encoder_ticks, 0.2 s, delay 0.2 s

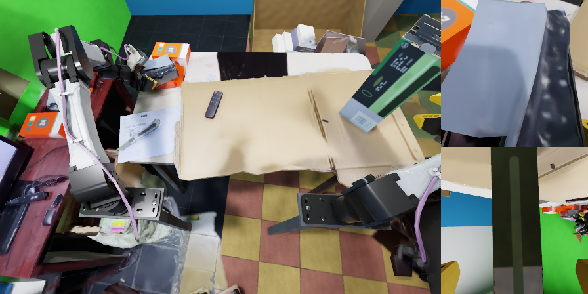R joints -63 151 117 -85 -55 57, 304 -581 199, 61 62 -50, -71 71 1, 93. L joints 21 161 112 -23 49 65, 543 353 75, 46 -63 -62, -80 -60 1, 92. Camera -86 0 737, 42 5 -91, 4 -100 -4
1331,3768,3379,1080,1419,2693,93,2287,3874,3323,1785,2604,2791,92

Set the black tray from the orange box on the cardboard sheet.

1331,3768,3379,1080,1419,2693,93,2287,3874,3321,1787,2605,2791,83
